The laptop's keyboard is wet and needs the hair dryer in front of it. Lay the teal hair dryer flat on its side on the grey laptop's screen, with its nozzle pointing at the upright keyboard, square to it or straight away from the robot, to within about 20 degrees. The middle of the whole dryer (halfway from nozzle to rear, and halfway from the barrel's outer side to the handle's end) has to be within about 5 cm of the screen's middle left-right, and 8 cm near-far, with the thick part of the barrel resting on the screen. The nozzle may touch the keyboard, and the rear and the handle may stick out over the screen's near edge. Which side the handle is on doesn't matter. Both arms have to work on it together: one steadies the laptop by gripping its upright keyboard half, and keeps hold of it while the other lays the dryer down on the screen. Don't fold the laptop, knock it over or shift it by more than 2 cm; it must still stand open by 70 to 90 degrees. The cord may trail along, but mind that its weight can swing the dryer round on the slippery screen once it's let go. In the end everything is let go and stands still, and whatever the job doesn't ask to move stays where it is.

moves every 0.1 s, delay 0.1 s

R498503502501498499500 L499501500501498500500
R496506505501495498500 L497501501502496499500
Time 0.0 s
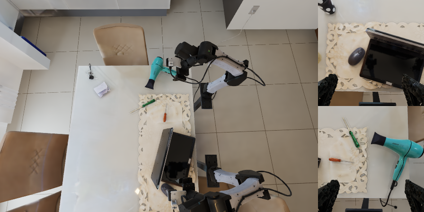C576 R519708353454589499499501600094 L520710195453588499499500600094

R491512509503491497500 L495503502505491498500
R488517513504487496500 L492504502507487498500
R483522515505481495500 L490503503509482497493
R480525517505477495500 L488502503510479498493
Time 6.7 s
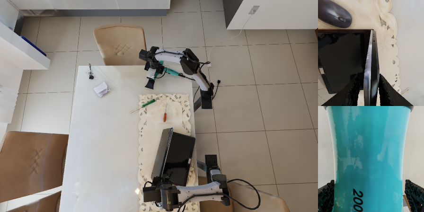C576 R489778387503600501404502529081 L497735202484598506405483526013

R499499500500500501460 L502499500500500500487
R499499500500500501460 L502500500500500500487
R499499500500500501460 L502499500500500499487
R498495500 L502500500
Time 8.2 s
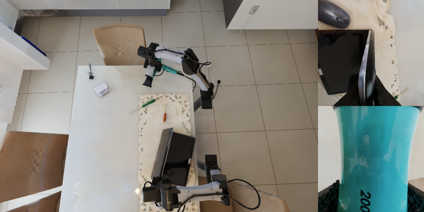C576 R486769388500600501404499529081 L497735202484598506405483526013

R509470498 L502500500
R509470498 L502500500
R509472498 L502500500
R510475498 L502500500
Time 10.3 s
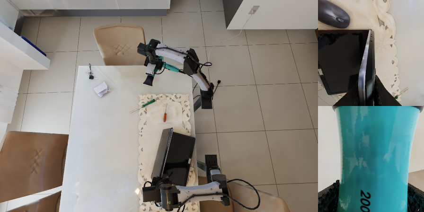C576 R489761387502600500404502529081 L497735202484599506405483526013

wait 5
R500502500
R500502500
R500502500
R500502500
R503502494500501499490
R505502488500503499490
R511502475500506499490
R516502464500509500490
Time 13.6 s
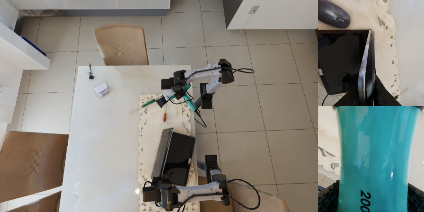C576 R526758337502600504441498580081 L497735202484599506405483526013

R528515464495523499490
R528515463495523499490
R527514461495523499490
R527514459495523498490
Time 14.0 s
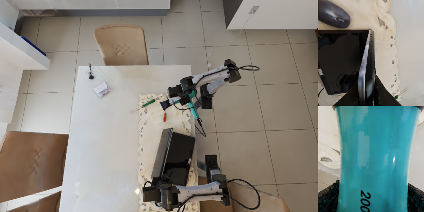C576 R536759326500600504457497590081 L497735202484599506405483526013

R526514457495524498490
R526515456495524497490
R526515455495524497490
R518514467495520497490
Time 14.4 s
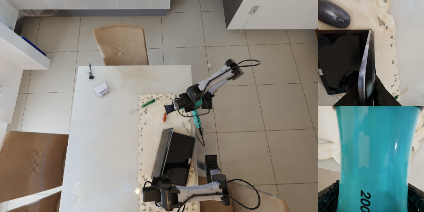C576 R543760316499600503470496595081 L497735202484599506405483526013

R515514465494519498490
R515515460494518498490
R518515450494516498490
R512515458494513497490
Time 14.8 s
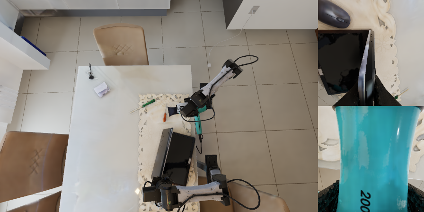C576 R551760307498600503483496599081 L497735202484599506405483526013

R507516455494514497490
R503514448493513498490
R504512436492512499490
R501509444491509500490
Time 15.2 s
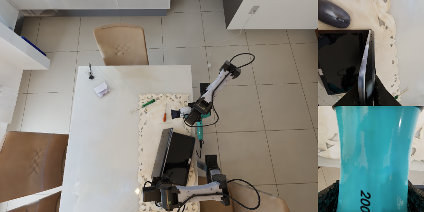C576 R555762299500600507492493599081 L497735202484599506405483526013

R498509444490509500490
R498510442491508499490
R499511434492506498490
R500511444492504498490
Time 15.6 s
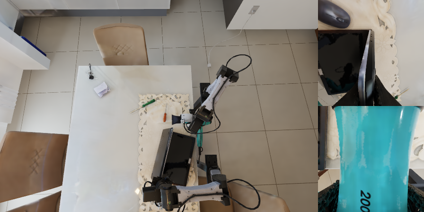C576 R555763288499600506497494600081 L497735202484599506405483526013

R499511444491504498490
R498511442491503498490
R497512433492502498490
R500512445492501498490
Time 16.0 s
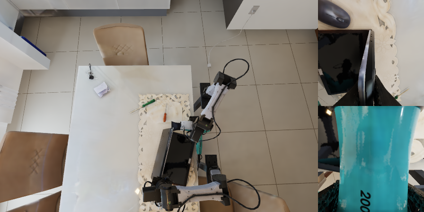C576 R553763275498600504499496600081 L497735202484599506405483526013

R499512447493500497490
R497512445493499497490
R495512435493498497490
R498513446493499497490
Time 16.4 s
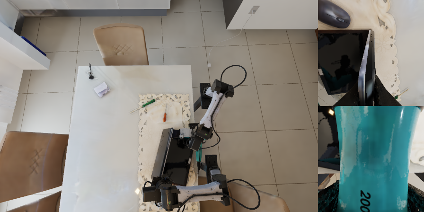C576 R552764266498600504497496600081 L497735202484599506405483526013

R498513448493498497490
R497513448494497497490
R494513438493496497490
R497514448493496497490
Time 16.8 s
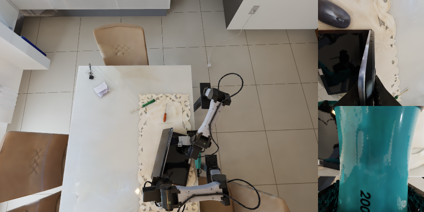C576 R548764252497600504494496600081 L497735202484599506405483526013

R497514449493495497490
R497515451495494496490
R497516450496494496490
R500518457496495496490
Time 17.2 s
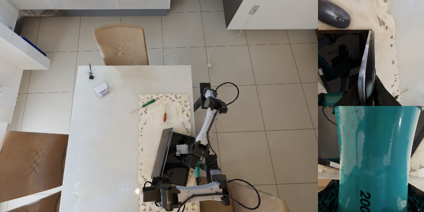C576 R544764240496600499491500600081 L497735202484599506405483526013

R504519468498495495490
R507519484499496495490
R506520493499498495490
R505525509500500494490
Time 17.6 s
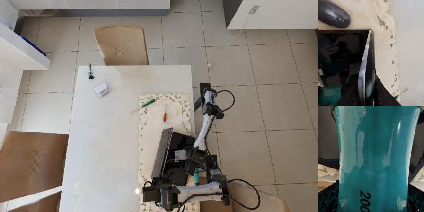C576 R543765236496600500488499599081 L497735202484599506405483526013

R503527519501501494490
R502518513497501495490
R496506507492501498490
R493502505491502500490
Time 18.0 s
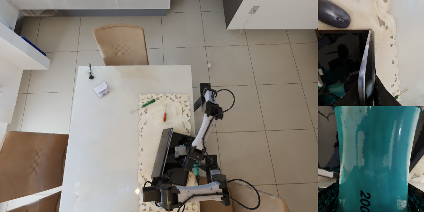C576 R545772245502600508487492599081 L497735202484599506405483526013

R492504508493503499490
R493505502493503499490
R493507499493503500490
R494508499493503500490
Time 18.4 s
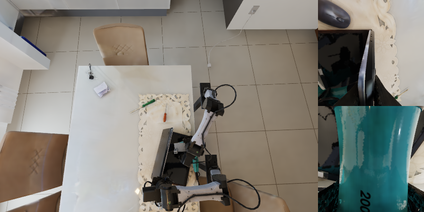C576 R544772249502600508487492599081 L497735202484599506405483526014

R495507500493503500490
R494507502494503499490
R494507502494503499490
R495509499495503499490
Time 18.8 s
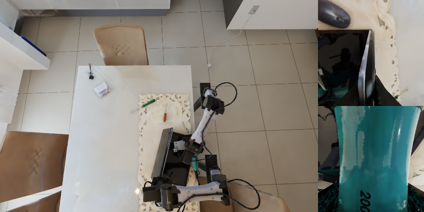C576 R544773252502600507486494599081 L497735202484599506405483526014

R496511497495503500490
R496511495495503500490
R496510495495503500490
R496509494495503500490
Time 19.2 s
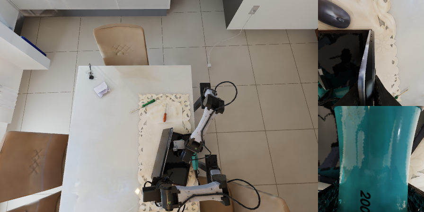C576 R544774252502600506486494599081 L497735202484599506405483526014

R497508494496503500490
R497508495496503499490
R497508495496503499490
R497507494496503500490
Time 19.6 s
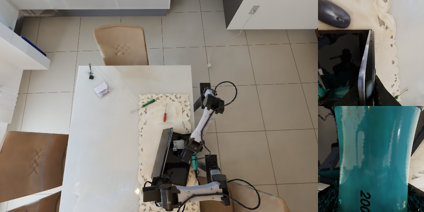C576 R544774252502600506486495599081 L497735202484599506405483526014

R497505494496503500490
R498503494497502501490
R498501495498502501490
R499500495
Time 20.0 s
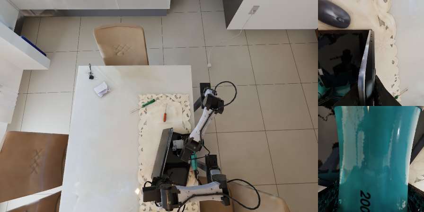C576 R543776252503600504487497599081 L497735202484599506405483526014

R499500497
R499500497
R499500498
R500500498
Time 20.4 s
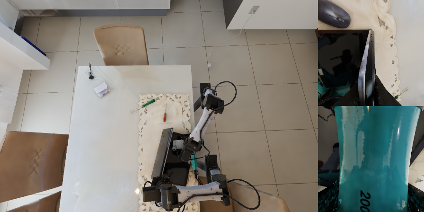C576 R543776252503600503488497599081 L497735202484599506405483526014

R499500498
R499500498
hold
hold
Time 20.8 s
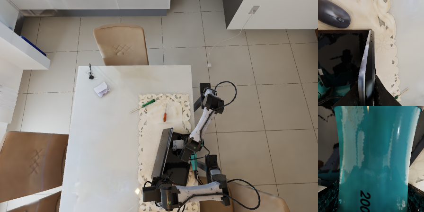C576 R543776252503600503488497599081 L497735202484599506405483526014

hold
hold
hold
hold
R499500499499500500514
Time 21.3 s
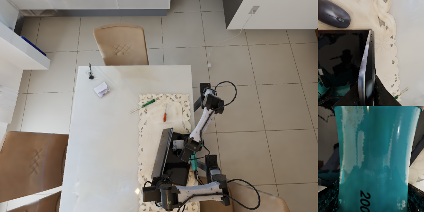C576 R543776252503600503489497599081 L497735202484599506405483526014

R499500499499500500513
R499500499500500500511
R502501504502496499500
R504503507503494498500
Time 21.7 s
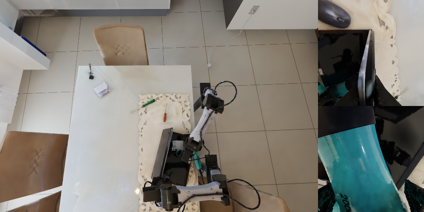C576 R542775249501600499494501600092 L497735202484599506405483526014

R505505509504494498500
R505500509504495498500
R505495509504496498500
R505483509504498498500 L500500500500500501540
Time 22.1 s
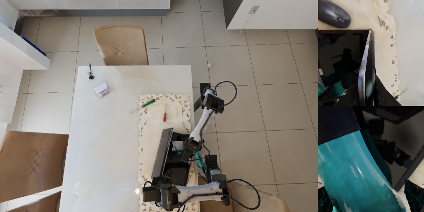C576 R542775249501600498491502600093 L497735202484599506405483526014

R505470509504498499500 L500500500500500501540
R508459508504498499500 L496499500500500502530
R513454509504499499500 L482495498499500509500
R515465511505499498500 L481495498499500509500
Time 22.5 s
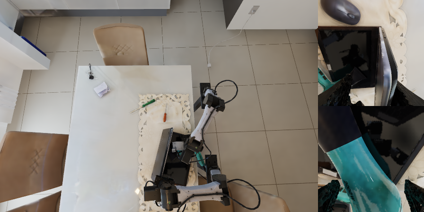C576 R541766248500600497490503600093 L502736203492599507404491526053

R520469511505499498500 L481490498499500509500
R526471509506499497500 L482485498499500509500
R525476507505499497500 L484474497500500511512
R520482506504500497500 L487470497500500511512
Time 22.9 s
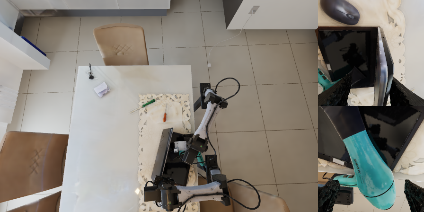C576 R544753247499600496489504599093 L502733203489599506404488526059

R515491509505501497500 L490470498501500510507
R512496509505501497500 L491477498500500509500
R511498507504500498500 L492479498501500510500
R510500505504500498500 L493482497502500510500
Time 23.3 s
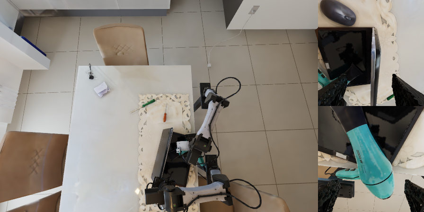C576 R546751248499600497490503599093 L501727203485599506405484526066

R509500505504500498500 L492481497502500512500
R509500504503500498500 L490481496502501512500
R509500504503500498500 L488483497501501512500
R507501503503500498500 L486488497501501511500
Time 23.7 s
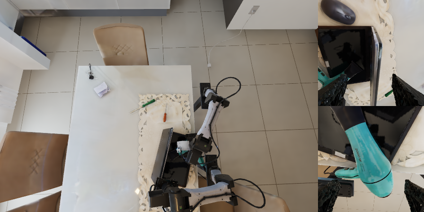C576 R547750249500600499490501599093 L504723202480598508405479525066

R505501502 L485488497501501511500
R502501501 L485487496501501512500
R501503501 L484488496501501511500
R501504500 L483491497500501510500
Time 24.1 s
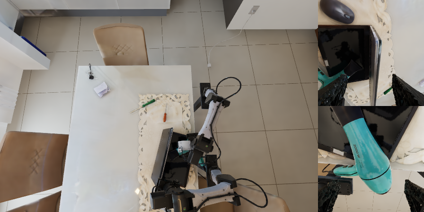C576 R548750249501600500490500599093 L504720202477597509406476524066

R501504499 L482494497500501509500
R500504499 L481495497500501509500
R500504499 L481495497500501509500
R500503499 L481495497500501509500
R500504499 L483495497500501508500
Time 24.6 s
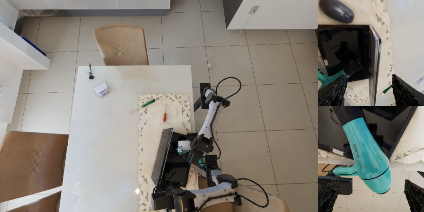C576 R548750249501600500490500600093 L504720203477597510406475524066

R500503499 L484495497499501508500
R500503499 L486496498499501506500
R500503499 L489497498499501505500
R500503499 L494498499
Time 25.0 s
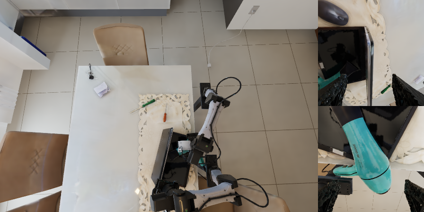C576 R548750249501600500490500600093 L502719202472596510408470525066

R500503499 L496499499
R500502499
hold
hold
